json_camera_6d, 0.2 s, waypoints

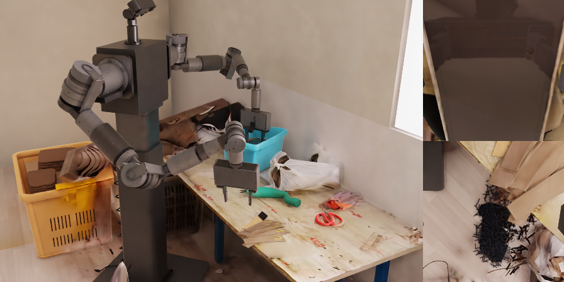R 95 210 1662, 8 82 56, 95 11 -29, 80. L 216 1 2335, 0 94 34, -80 -20 56, 80. Camera 927, 0 -94 -34
{"right": {"position": [0.095, 0.210, 1.662], "rotation": [0.301, -0.557, 0.774, 0.951, 0.111, -0.289], "gripper": 0.080}, "left": {"position": [0.216, 0.001, 2.335], "rotation": [-0.597, 0.273, -0.754, -0.802, -0.204, 0.561], "gripper": 0.080}}

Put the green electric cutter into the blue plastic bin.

{"right": {"position": [0.095, 0.210, 1.662], "rotation": [0.301, -0.556, 0.775, 0.951, 0.111, -0.289], "gripper": 0.080}, "left": {"position": [0.216, 0.001, 2.335], "rotation": [-0.597, 0.272, -0.754, -0.802, -0.205, 0.561], "gripper": 0.080}}
